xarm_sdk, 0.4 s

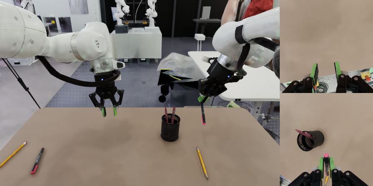R 606 -269 196, 13 38 -92, 25 -91 -34, 10. L 546 117 164, -24 -11 -96, 1 -99 11, 35. Camera -108 -11 593, 89 1 -46, 1 -100 -1
right.set_servo_cartesian([606.2, -269.3, 195.6, -159.8, -12.2, 10.9])
right.set_gripper_position(102)
left.set_servo_cartesian([546.5, 116.5, 164.4, 173.5, 14.0, -1.0])
left.set_gripper_position(365)

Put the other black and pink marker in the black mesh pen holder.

right.set_servo_cartesian([607.3, -245.3, 207.4, -158.1, -22.9, 17.2])
right.set_gripper_position(0)
left.set_servo_cartesian([538.2, 169.1, 153.8, 178.7, 25.1, 5.1])
left.set_gripper_position(360)
